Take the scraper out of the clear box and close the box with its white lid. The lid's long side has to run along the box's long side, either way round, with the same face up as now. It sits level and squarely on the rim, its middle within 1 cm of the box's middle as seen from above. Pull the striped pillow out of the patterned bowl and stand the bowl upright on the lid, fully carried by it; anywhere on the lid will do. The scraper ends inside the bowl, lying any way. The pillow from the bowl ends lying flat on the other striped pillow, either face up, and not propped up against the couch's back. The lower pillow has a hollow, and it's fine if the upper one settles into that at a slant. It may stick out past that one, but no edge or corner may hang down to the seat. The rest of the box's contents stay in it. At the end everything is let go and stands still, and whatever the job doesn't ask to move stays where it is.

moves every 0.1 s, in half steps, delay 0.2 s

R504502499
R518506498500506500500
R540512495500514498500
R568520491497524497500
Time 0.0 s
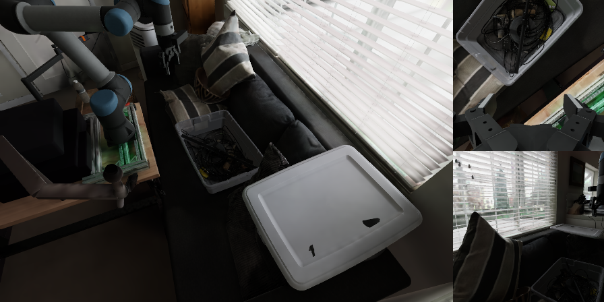C550 R435638491500600500466500406085

R595532487497534495500
R623544483496544493500
R647558478496552493500
R669574475496562491500
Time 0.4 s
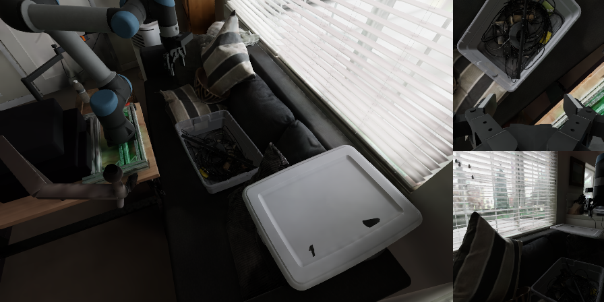C550 R442640490501600499458500409085

R686594470495568489500
R699612467497576488500
R707634463497582486500
R710654460499586484500
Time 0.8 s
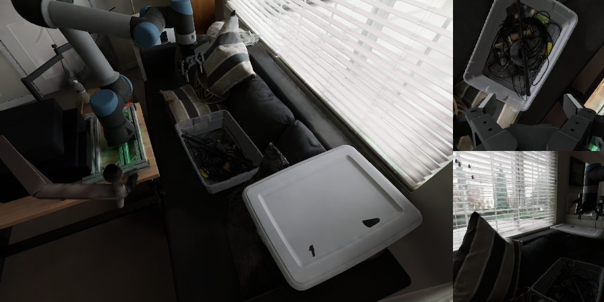C550 R461648487505600497438500422085

R661626469499568488500
R657640468499570486500
R654658466501572485500
R661686461500580484500
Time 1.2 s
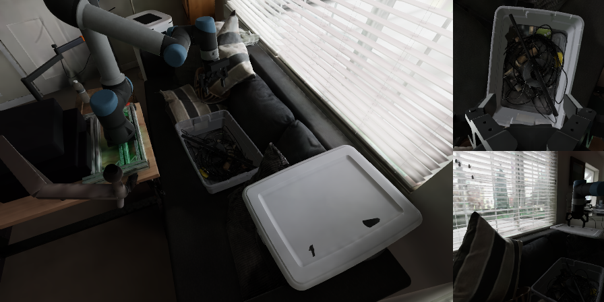C550 R485664483509599493416504446085

R626654468501564487500
R621672465503570485500
R615686465502572483500
R612710461504580481500
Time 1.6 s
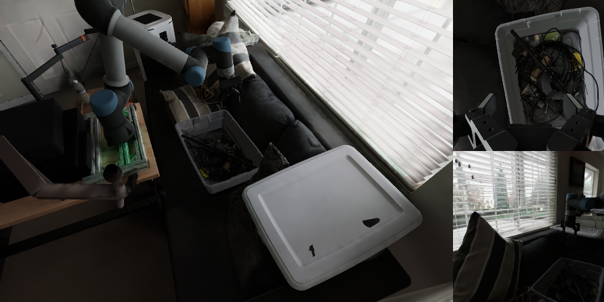C550 R503683480513599491404510473085

R606730460505584478500
R577682469505566485500
R565686469505564485500
R551686470505562485500
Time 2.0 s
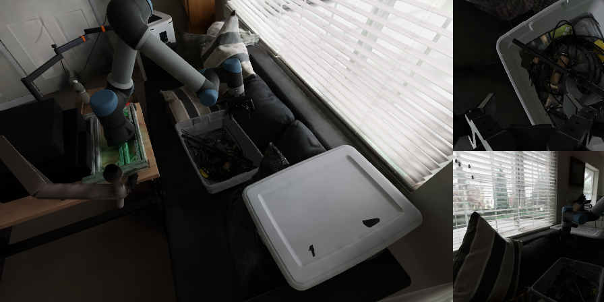C550 R517706476517598487402518504085

R545696470506564482500
R534698470506566482500
R522690471506562482500
R513674475507556484500
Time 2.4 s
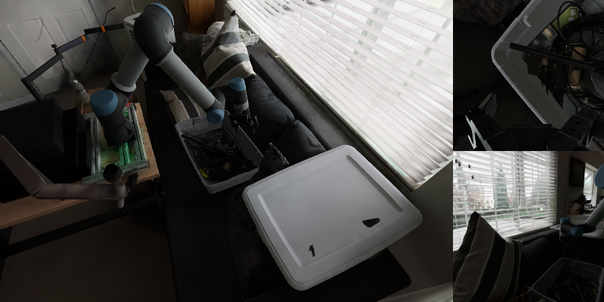C550 R524728473520597485407524529085

R503650477505548487500
R498622482506538489500
R495590487505528493500
R495558489503518495500
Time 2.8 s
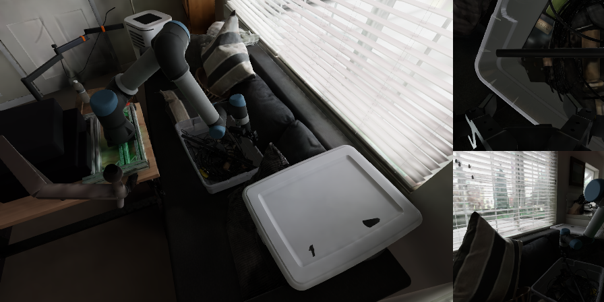C550 R527748470523596482419529551085

R496536493502510498500
R497520495500506500500
R497512495
R497508497
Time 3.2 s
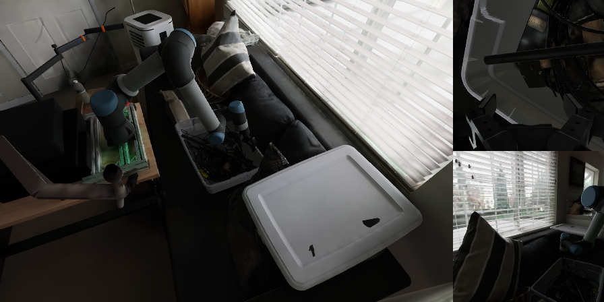C550 R527756469524595481425531558085

R495506497
R495506497
R496504499
R498504498
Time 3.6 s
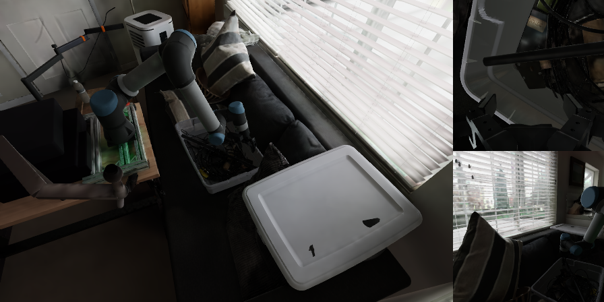C550 R527757469524595481425531559085

hold
hold
hold
hold
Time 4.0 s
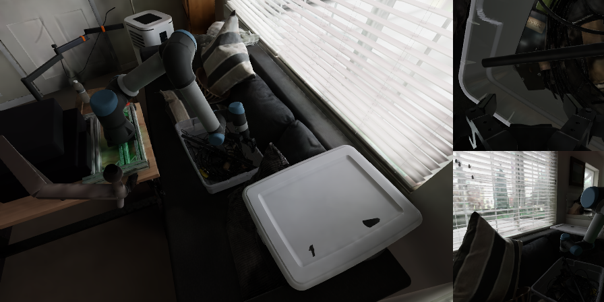C550 R526758468524595481425531559085

hold
R500498500500500500483
R500498500500500500483
R500498500500500500483
hold
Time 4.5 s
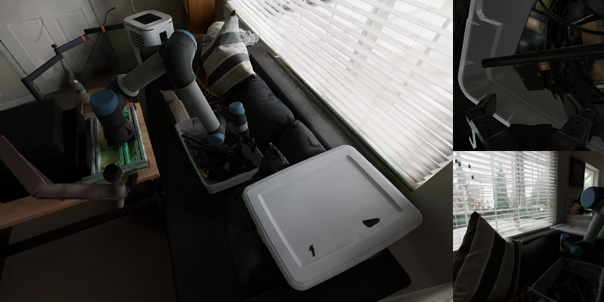C550 R526758468524595481425530559085

R500498500500500498492
hold
hold
hold
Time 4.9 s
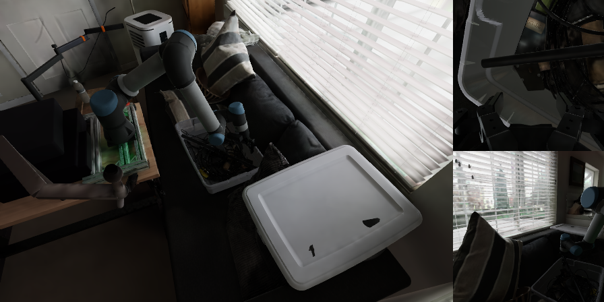C550 R526758468524595481425530559068

hold
hold
hold
hold
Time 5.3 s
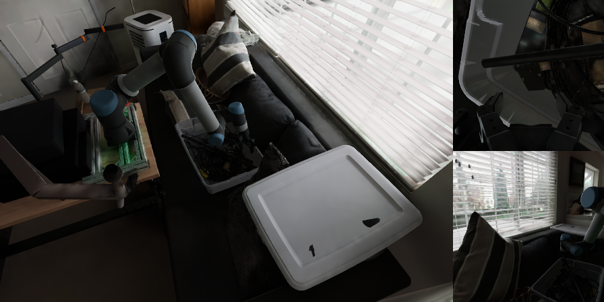C550 R526758468524595481426531559068

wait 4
R513534493
R534612476
R546690459500498500500
R545714455
R533678462
R517622476
